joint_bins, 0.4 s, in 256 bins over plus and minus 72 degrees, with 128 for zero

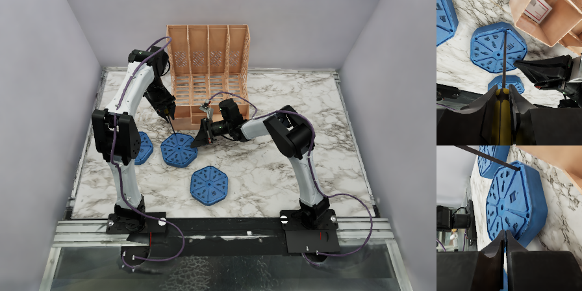R joints 37 129 70 28 -52 37, 299 110 44, -6 95 -31, 48 -25 -84, 0. L joints -13 112 109 -84 4 -46, 342 196 170, 3 -8 -100, 55 -83 8, 17. Camera -217 57 967, 48 -4 -88, -3 -100 3

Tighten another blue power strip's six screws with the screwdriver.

128 128 128 128 128 128 0 123 129 130 127 128 211 1
